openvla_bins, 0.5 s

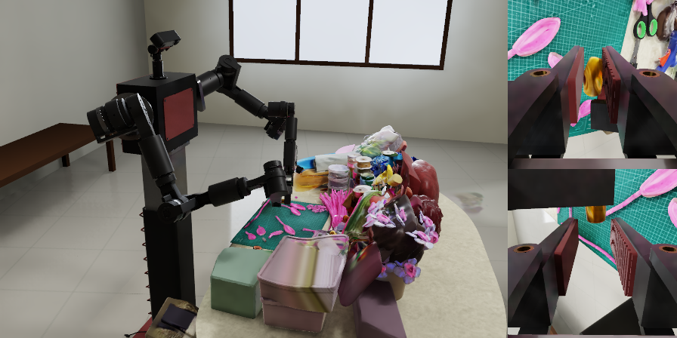R 92 115 1860, 9 34 93, -9 94 -33, 26. L 127 118 1872, -6 98 -18, -12 -19 -97, 14. Camera 888, 0 -94 -34

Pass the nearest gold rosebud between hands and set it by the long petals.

123 123 114 129 129 127 98 128 128 128 128 128 128 36
